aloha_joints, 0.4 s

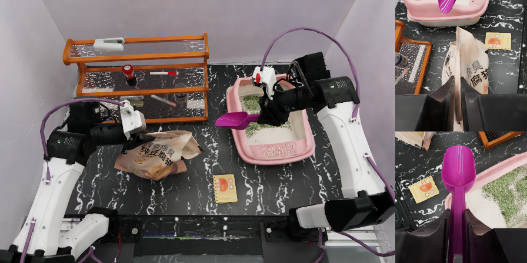R joints 10 80 93 -74 -39 -46, 267 -168 290, 28 68 -68, 93 -37 0, 20. L joints -9 56 65 -50 56 47, 207 147 281, 29 -88 -37, -95 -24 -18, 7. Camera -166 10 934, 51 1 -86, 0 -100 -1
[-0.156, 0.977, 1.131, -0.876, 0.972, 0.816, 0.08, 0.182, 1.389, 1.631, -1.286, -0.683, -0.795, 0.24]

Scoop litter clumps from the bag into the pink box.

[-0.156, 0.976, 1.121, -0.888, 0.974, 0.811, 0.00, 0.303, 1.424, 1.727, -1.481, -0.650, -0.825, 0.00]
